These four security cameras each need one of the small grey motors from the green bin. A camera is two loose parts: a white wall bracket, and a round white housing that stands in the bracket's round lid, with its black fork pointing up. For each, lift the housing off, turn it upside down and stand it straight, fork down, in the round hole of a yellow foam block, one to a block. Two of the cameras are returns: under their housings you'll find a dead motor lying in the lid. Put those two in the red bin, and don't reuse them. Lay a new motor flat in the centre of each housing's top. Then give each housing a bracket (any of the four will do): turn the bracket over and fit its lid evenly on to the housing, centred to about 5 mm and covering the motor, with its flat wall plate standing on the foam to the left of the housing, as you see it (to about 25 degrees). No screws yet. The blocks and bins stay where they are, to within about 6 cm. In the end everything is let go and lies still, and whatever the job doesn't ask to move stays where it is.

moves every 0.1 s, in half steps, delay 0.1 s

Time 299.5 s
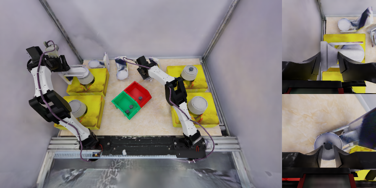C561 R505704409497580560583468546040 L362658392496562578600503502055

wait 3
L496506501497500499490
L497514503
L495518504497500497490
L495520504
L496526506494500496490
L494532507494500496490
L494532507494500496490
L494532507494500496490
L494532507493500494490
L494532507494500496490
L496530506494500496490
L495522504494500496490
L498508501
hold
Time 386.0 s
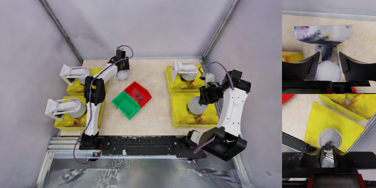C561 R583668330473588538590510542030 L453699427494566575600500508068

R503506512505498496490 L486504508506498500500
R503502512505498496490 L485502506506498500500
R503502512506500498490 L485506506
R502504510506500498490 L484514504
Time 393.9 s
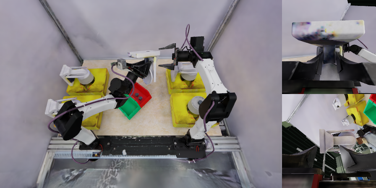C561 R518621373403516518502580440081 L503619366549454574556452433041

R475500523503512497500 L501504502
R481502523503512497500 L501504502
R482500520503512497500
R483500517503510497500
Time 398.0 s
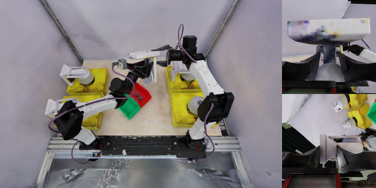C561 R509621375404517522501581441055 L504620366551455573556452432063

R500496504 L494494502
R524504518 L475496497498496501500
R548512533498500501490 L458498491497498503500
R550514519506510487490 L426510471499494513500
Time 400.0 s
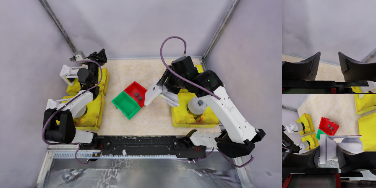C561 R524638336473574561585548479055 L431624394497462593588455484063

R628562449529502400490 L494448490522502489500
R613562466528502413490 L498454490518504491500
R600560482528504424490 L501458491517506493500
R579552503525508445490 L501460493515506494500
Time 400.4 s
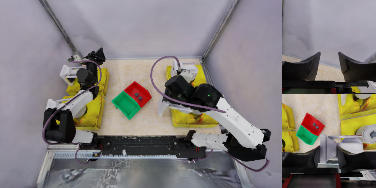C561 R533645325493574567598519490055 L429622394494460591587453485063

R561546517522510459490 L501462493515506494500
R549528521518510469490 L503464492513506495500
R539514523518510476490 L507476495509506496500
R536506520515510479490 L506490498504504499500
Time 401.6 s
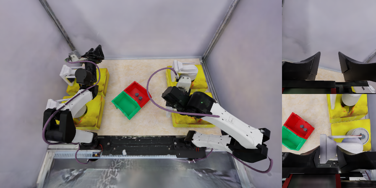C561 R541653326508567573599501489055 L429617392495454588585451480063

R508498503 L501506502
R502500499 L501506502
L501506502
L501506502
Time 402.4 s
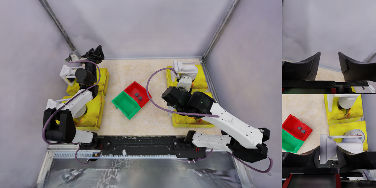C561 R542652327511566575599498487055 L429617393495454589585451480063

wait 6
R512496502501500508490
R526494505503500512490
R548494513508498514490
R565500522513496510490
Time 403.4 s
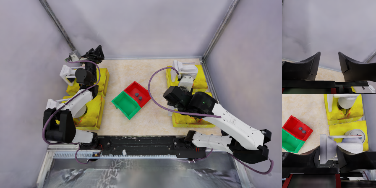C561 R544651327510565575599502486055 L429617393495454589585451480063

R567510527513492506490
R551510531512488504490
R525508531510482503490
R508506531510480503490
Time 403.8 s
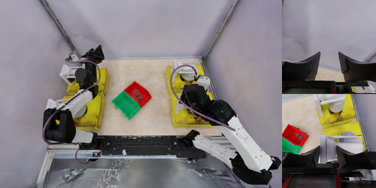C561 R559651329512561579598508479055 L429617393495454589585451480063

R499508530510478503490
R495506526510482503490
R488504520510484503490
R479504517507484501490
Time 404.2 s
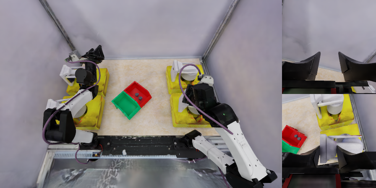C561 R563653331510559580598508482055 L429617393495454589585451480063

R481512516505486502490
R483516516505488502490
R486520514505490502490
R486518514508492503490
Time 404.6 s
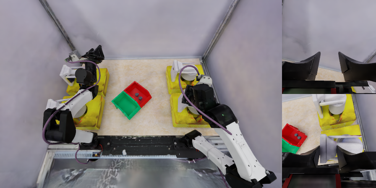C561 R562654331507559580599507485055 L429617393495454589585451480063

R486512514508492503490
R488508513508494503490
R486508514508494503490
R487510516505494502490
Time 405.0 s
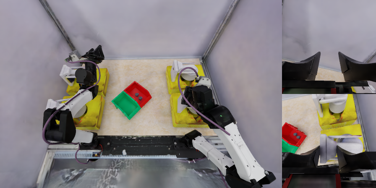C561 R562657331507559580599507486055 L429617393495454589585451480063

R488512518504494499490
R490506519504496499490
R488506520504494499490
R490506517504496499490
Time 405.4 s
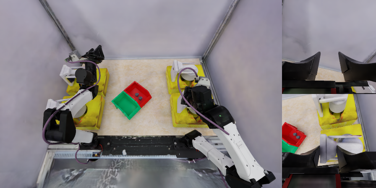C561 R562658332507560580599507486055 L429617393495454589585451480063

R491504516504496500490
R493502514506496500490
R493502514506496500490
R492500512504496500490
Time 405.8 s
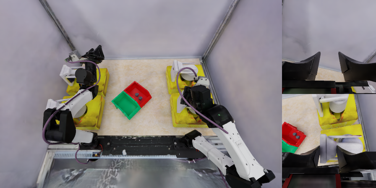C561 R561658332507560580599507486055 L429617393495454589585451480063

R495498509
R496496506
R497500503
hold
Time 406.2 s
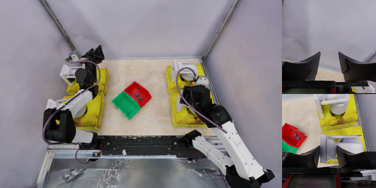C561 R561658334507558581599507487055 L429618393495455589585451480063

R497502499
R497502497
hold
hold
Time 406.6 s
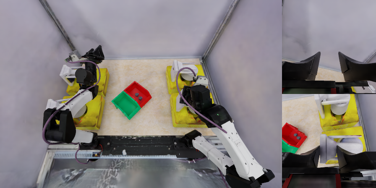C561 R560658334506558581599507488055 L429618393495455589585451480063

hold
R500508500497500499490
R499512503495500498490
R498518505491500495490
R498518505491500495490
R498518505491500495490
R500516506492502497490
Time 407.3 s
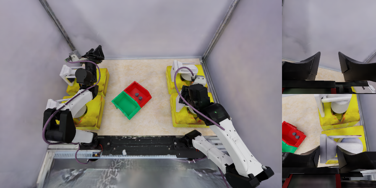C561 R560660335506561579599505488055 L429618393495455589585451480063

R500512504494502496490
R501508502
hold
hold
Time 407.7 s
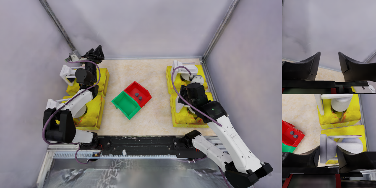C561 R559662336507563577599503488055 L429618393495455589585451480063

hold
hold
hold
hold
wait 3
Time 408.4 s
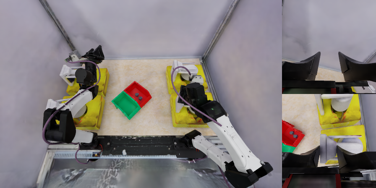C561 R559662336507563577599503488055 L429618393495455589585451480063

hold
hold
hold
hold
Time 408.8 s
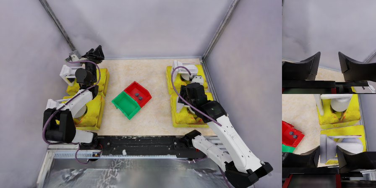C561 R559662336508563577599502488055 L429618393495455589585451480063

hold
R500502500498500501519
R500500500498500501519
R500500500498498501518
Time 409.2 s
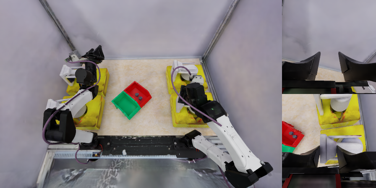C561 R560662336508563577599502487063 L429618393495455589585451480063

hold
hold
hold
hold
hold
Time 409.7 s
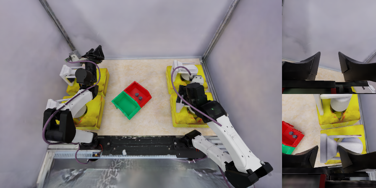C561 R559662335508563577599502487073 L429618393495455589585451480063

hold
hold
hold
hold
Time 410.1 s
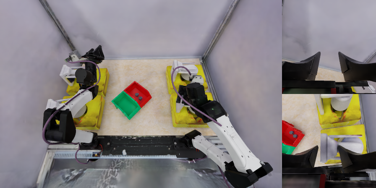C561 R559663335507564577599503488073 L429618393495455589585451480063

R502476495502500499510
R506456489503500501510
R507442486503502501507
R507446484
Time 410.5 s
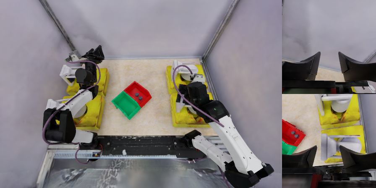C561 R559658335506563578599504489082 L429618393495455589585451480063

R518440491501506497500
R528430500500512496500
R519448503497510493500
R509472501492506490500
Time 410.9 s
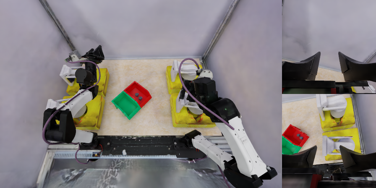C561 R561645334507560580599506487083 L429618393495455589585451480063

R499504496487502488500
R495510493489498494500
R493506492496496500500
R495500493
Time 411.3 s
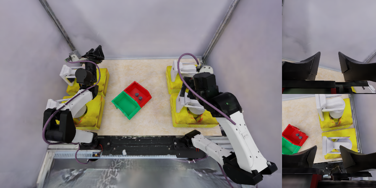C561 R561644334509563577599502487083 L429618393495455589585451480063

R494500496
R494500496
R495500498
R497500497
R495500498
R497500497
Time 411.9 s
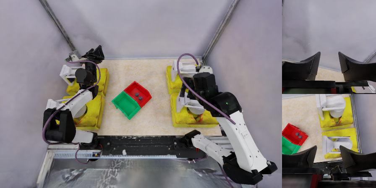C561 R561644334508564577599502487083 L429618393495455589585451480063

hold
hold
hold
hold
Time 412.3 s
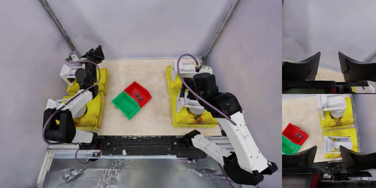C561 R560643334507563577599503488083 L429618393495455589585451480063

hold
hold
hold
hold
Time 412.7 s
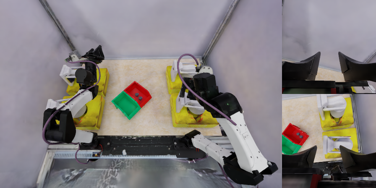C561 R560643334507563577599503488083 L429618393495455589585451480063

hold
hold
hold
hold
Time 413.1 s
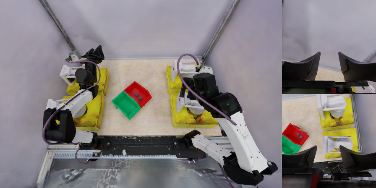C561 R560643334507563577599503488083 L429618393495455589585451480063

hold
hold
hold
hold
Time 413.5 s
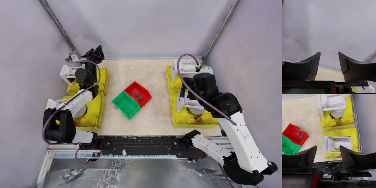C561 R560643334507563577599503488083 L429618393495455589585451480063

done
